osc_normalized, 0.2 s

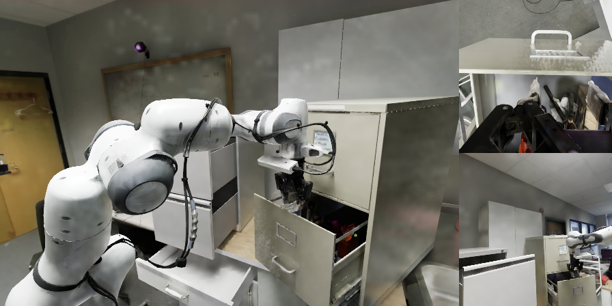R 516 -340 448, 0 -2 -100, 41 91 -2, 56. Camera -171 -547 806, 81 53 -24, 54 -84 -4

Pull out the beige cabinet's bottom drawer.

[-0.024, 0.008, -0.111, 0.007, 0.005, 0.001, -0.30]
